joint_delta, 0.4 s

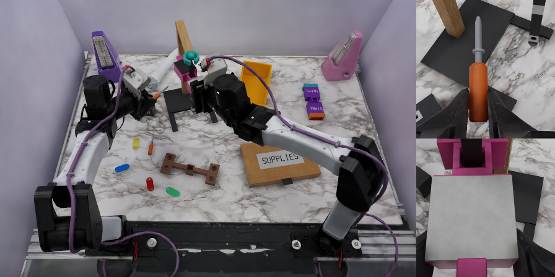R joints 50 99 81 3 20 5, 381 72 246, 83 49 -28, 50 -86 -1, 50. L joints 3 74 49 4 44 20, 381 220 210, 71 -65 -28, -69 -72 -9, 12. Camera -175 60 936, 50 -1 -87, 0 -100 1

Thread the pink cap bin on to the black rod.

R500500500500500500488 L473599720167568646488
